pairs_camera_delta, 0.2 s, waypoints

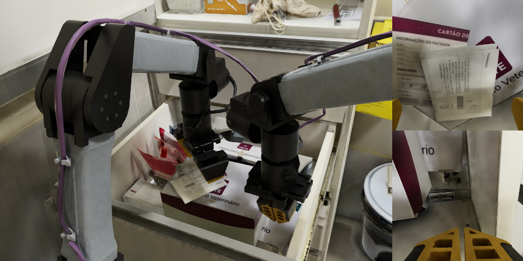R 147 152 612, 11 85 52, 84 20 -51, 0. L 11 73 732, 8 84 54, 41 47 -79, 93. Camera 239, -9 -84 -54

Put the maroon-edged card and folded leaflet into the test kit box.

R: rotation rx=+0.4 ry=+0.0 rz=+0.3 | L: position x=+3 y=+33 z=+15 rotation rx=+0.3 ry=-3.6 rz=-2.9
